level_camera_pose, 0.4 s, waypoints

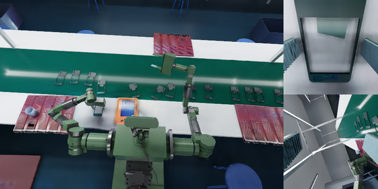R 110 864 796, -92 7 40, -7 94 -34, 86. L -351 1230 569, 0 100 0, 100 0 -4, 86. Camera 1247, 2 87 50, 100 -2 0
R528716449408507540493594466086 L412807392500600500600500496086

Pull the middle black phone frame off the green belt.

R527717449409508540493594466085 L421798397500600500600500504086
